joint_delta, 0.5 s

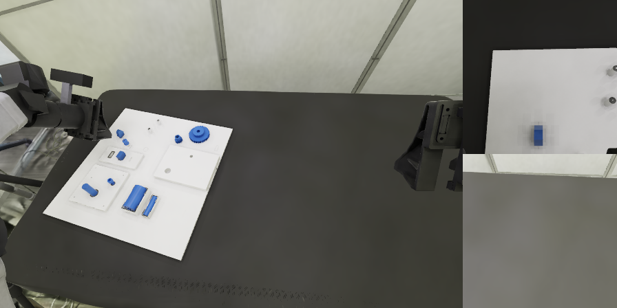R joints 1 71 72 -41 0 0, 338 -246 238, 76 1 -65, 2 -100 0, 73. L joints 21 136 118 -37 23 30, 544 410 65, 63 -18 -76, -28 -96 0, 31. Camera 161 7 526, 57 8 -82, 4 -100 -6

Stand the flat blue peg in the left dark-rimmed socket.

R500500500500500500501 L481596632474489479499
